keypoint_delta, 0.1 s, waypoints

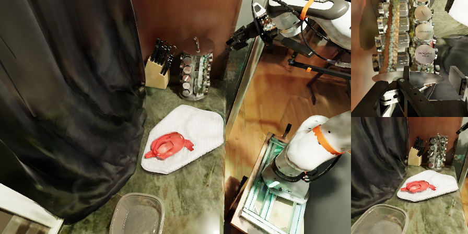R 257 520 870, -69 71 14, -18 2 -98, 58. Camera 880, 0 78 63, 100 0 0

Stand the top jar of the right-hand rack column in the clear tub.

R515554484455444496460443505
